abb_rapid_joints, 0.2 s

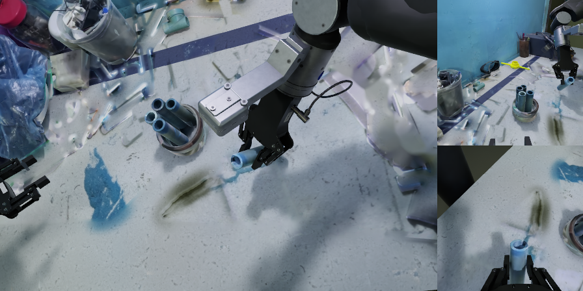R joints 87 50 -120 -89 41 -18 62, 304 -110 91, -39 58 -71, 84 55 0, 23. L joints -21 99 73 -114 -62 -32 -24, 322 240 161, 53 -76 -36, -82 -57 0, 43. Camera 126 -244 685, 31 28 -91, -10 -94 -33
T_ROB_R: MoveAbsJ [86.7,50.3,-119.8,-89.2,41.1,-18.2,62.0], vmax, fine, tool0;
T_ROB_R: g_MoveTo 22.9;
T_ROB_L: MoveAbsJ [-20.6,99.4,72.7,-113.8,-61.5,-32.2,-23.9], vmax, fine, tool0;
T_ROB_L: g_MoveTo 43.4;

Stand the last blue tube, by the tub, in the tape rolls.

T_ROB_R: MoveAbsJ [84.3,53.1,-118.9,-88.8,46.5,-18.0,58.8], vmax, fine, tool0;
T_ROB_R: g_MoveTo 0.0;
T_ROB_L: g_MoveTo 43.6;
